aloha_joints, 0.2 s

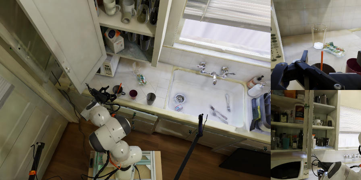R joints 9 -1 24 -145 -102 112 -34, 539 98 225, 80 -56 -22, -58 -82 0, 88. Camera -132 -81 1507, 46 0 -89, -1 -100 0
[0.159, -0.012, 0.417, -2.539, -1.775, 1.951, -0.600, 1.00]

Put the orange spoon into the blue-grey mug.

[0.166, -0.017, 0.421, -2.540, -1.739, 1.948, -0.618, 1.00]
